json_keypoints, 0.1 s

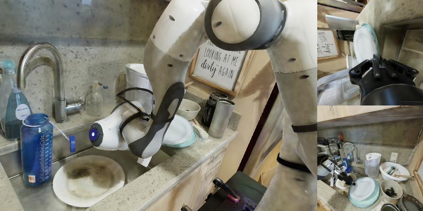R 492 -44 176, 8 -90 -43, -4 43 -90, 14. Camera 40 518 661, 58 -70 -41, -71 -69 17
{"arm": {"points": [482.4, 64.1, 228.2, 492.7, -50.8, 191.3, 491.4, -36.3, 160.9]}}

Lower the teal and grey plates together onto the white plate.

{"arm": {"points": [478.9, 69.5, 247.8, 488.9, -42.5, 204.6, 488.0, -33.8, 186.5]}}
